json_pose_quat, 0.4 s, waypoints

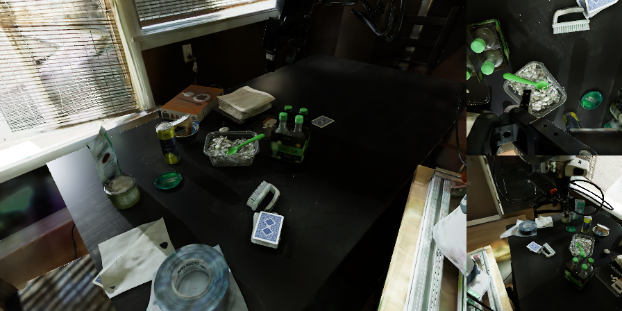R 463 -34 360, 13 10 -99, 3 99 10, 88. Camera 193 488 554, 50 -62 -61, -80 -60 -5
{"arm": {"position": [0.463, -0.034, 0.360], "rotation": [0.062, 0.018, 0.997, 0.049], "gripper": 0.088}}

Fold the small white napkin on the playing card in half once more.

{"arm": {"position": [0.593, 0.090, 0.320], "rotation": [0.031, 0.073, 0.997, -0.020]}}
